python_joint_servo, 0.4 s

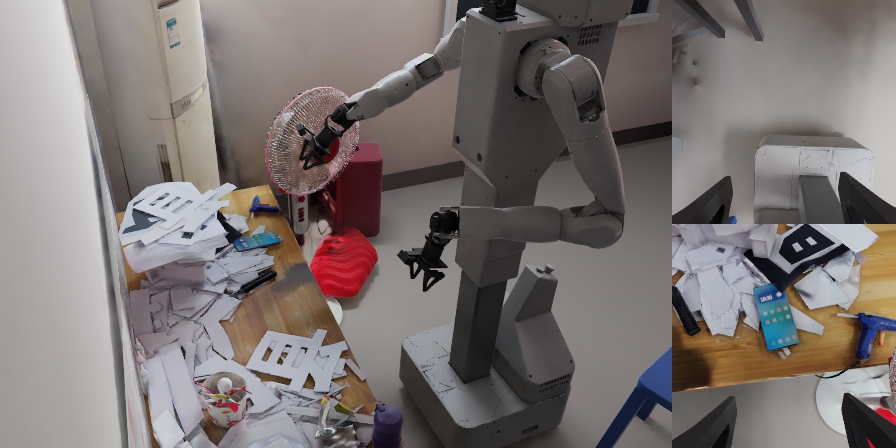R joints 18 -54 3 114 -78 -34 -40, 502 -429 306, 66 -12 -74, -19 -98 -1, 64. L joints -20 18 -23 -114 63 54 -59, 342 130 146, 31 1 -95, 4 -100 1, 64. Torso joints -94. Base. Head 0 60. Camera 1170 1452 1411, -32 -76 -56, -92 39 0
right.servo_j([0.316, -0.950, 0.060, 1.989, -1.364, -0.587, -0.693])
right.gripper.move(0.064)
left.servo_j([-0.348, 0.323, -0.408, -1.989, 1.099, 0.942, -1.036])
left.gripper.move(0.064)
torso.move(-0.094)
base.move(0.000, 0.000, 0.000)
head.move(0.000, 1.050)

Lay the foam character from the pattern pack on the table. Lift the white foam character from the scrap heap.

right.gripper.move(0.065)
base.move(0.020, 0.004, 0.000)
